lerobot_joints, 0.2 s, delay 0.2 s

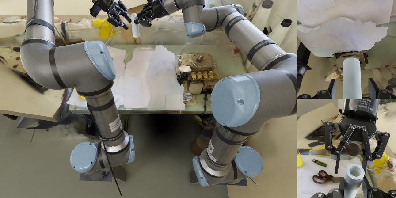R joints 102 -75 86 -134 -43 -60, 598 132 412, 22 80 -56, 97 -15 17, 31. L joints -75 -113 -60 -123 52 -51, 609 181 375, -18 -68 -71, 97 -26 0, 54. Camera -123 50 939, 48 3 -88, 3 -100 -2
{"right_j1.pos": 102.0, "right_j2.pos": -74.8, "right_j3.pos": 85.8, "right_j4.pos": -134.5, "right_j5.pos": -42.8, "right_j6.pos": -59.8, "right_grip.pos": 36, "left_j1.pos": -75.3, "left_j2.pos": -113.3, "left_j3.pos": -59.8, "left_j4.pos": -123.4, "left_j5.pos": 52.0, "left_j6.pos": -51.4, "left_grip.pos": 62}

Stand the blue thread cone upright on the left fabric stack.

{"right_j1.pos": 104.3, "right_j2.pos": -71.7, "right_j3.pos": 80.6, "right_j4.pos": -134.0, "right_j5.pos": -43.5, "right_j6.pos": -57.0, "right_grip.pos": 1, "left_j1.pos": -75.3, "left_j2.pos": -113.3, "left_j3.pos": -59.8, "left_j4.pos": -123.4, "left_j5.pos": 52.0, "left_j6.pos": -51.4, "left_grip.pos": 61}
